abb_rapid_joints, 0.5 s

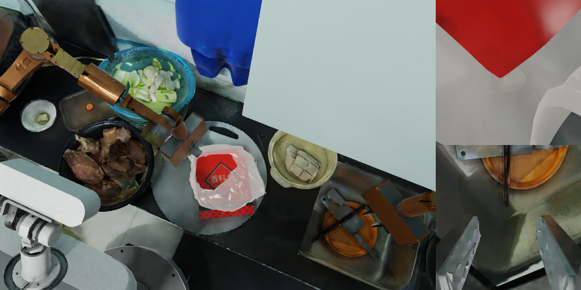R joints 78 12 -53 -88 105 76 56, 412 -628 98, -9 6 -99, -56 -83 0, 30. L joints -47 88 26 -83 -101 57 11, 405 -53 16, -2 -12 -99, -96 27 -1, 17. Camera 157 -257 1074, 28 12 -95, 40 -92 0
T_ROB_R: MoveAbsJ [78.2,12.0,-53.4,-87.9,104.7,76.2,55.6], vmax, fine, tool0;
T_ROB_R: g_MoveTo 29.9;
T_ROB_L: MoveAbsJ [-47.5,87.6,25.7,-82.7,-101.1,57.3,11.4], vmax, fine, tool0;
T_ROB_L: g_MoveTo 17.1;

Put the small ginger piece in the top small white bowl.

T_ROB_R: g_MoveTo 29.7;
T_ROB_L: MoveAbsJ [-50.1,85.9,24.0,-84.7,-102.8,59.4,11.8], vmax, fine, tool0;
T_ROB_L: g_MoveTo 11.7;
